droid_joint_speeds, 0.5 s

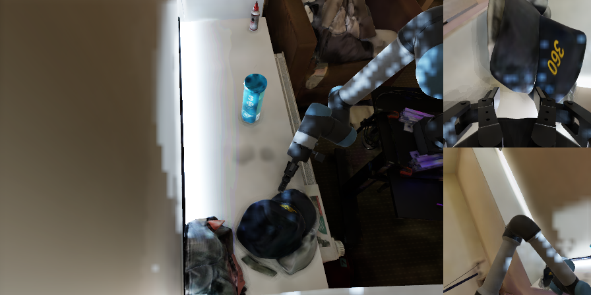R joints -189 -42 117 -189 -33 -149, 613 250 42, 35 79 -50, 24 44 87, 46. Camera 800 591 975, 3 -45 -89, -100 -8 0

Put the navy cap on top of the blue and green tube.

[0.11, 0.08, -0.12, -0.11, -0.04, 0.19, 0.46]
